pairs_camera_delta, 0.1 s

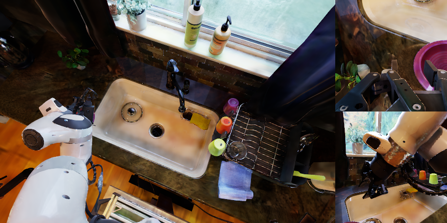R -408 -24 792, -5 -29 95, -23 93 28, 45. Camera 912, 1 -33 -94

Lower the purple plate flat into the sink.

position x=-45 y=+92 z=+11 rotation rx=-2.8 ry=+0.5 rz=-18.8 grip=+1
